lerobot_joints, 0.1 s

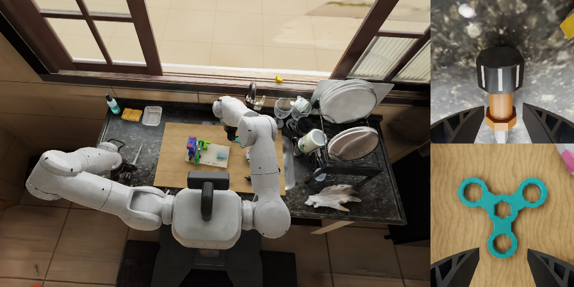R joints 26 -99 -73 -67 -99 -28 -53, 485 -94 58, -2 -22 -97, -100 0 2, 42. L joints 98 42 -50 -122 67 -23 3, 259 429 51, 17 -2 -99, 14 99 0, 44. Camera -178 -25 1209, 47 2 -88, 6 -100 1
{"right_j1.pos": 25.6, "right_j2.pos": -98.8, "right_j3.pos": -73.1, "right_j4.pos": -67.4, "right_j5.pos": -99.3, "right_j6.pos": -27.6, "right_j7.pos": -52.8, "right_grip.pos": 47, "left_j1.pos": 97.5, "left_j2.pos": 42.0, "left_j3.pos": -50.2, "left_j4.pos": -122.1, "left_j5.pos": 67.4, "left_j6.pos": -22.7, "left_j7.pos": 2.9, "left_grip.pos": 49}

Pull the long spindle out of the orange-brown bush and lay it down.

{"right_j1.pos": 25.6, "right_j2.pos": -98.8, "right_j3.pos": -73.1, "right_j4.pos": -67.4, "right_j5.pos": -99.3, "right_j6.pos": -27.6, "right_j7.pos": -52.8, "right_grip.pos": 48, "left_j1.pos": 98.7, "left_j2.pos": 40.7, "left_j3.pos": -50.7, "left_j4.pos": -121.5, "left_j5.pos": 67.6, "left_j6.pos": -22.5, "left_j7.pos": 2.2, "left_grip.pos": 49}
